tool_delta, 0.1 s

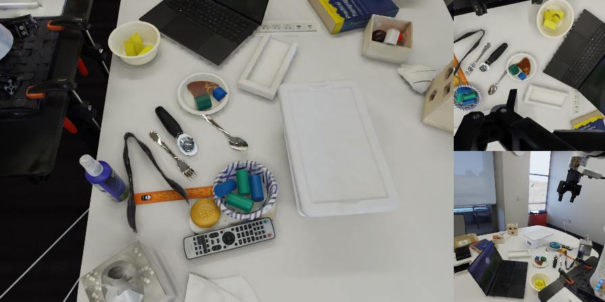R -278 106 563, 12 99 9, 12 -10 99, 87. Camera 689, 0 89 45, 100 0 0

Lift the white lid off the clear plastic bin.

R489496508499499501461
